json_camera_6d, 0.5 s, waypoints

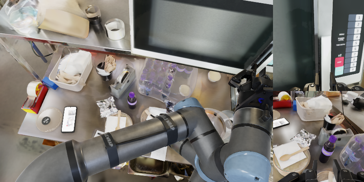R 62 125 823, -53 -32 79, 64 -75 13, 30. L 343 -59 531, 43 -71 55, 90 39 -20, 20. Camera 1040, 0 -45 -89
{"right": {"position": [0.062, 0.125, 0.823], "rotation": [-0.551, -0.576, -0.603, 0.644, -0.754, 0.131], "gripper": 0.030}, "left": {"position": [0.343, -0.059, 0.531], "rotation": [0.076, -0.582, -0.809, 0.898, 0.393, -0.198], "gripper": 0.020}}

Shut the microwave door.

{"right": {"position": [0.062, 0.125, 0.822], "rotation": [-0.552, -0.576, -0.603, 0.644, -0.753, 0.131], "gripper": 0.029}, "left": {"position": [0.348, -0.075, 0.540], "rotation": [0.077, -0.588, -0.805, 0.905, 0.381, -0.192], "gripper": 0.000}}
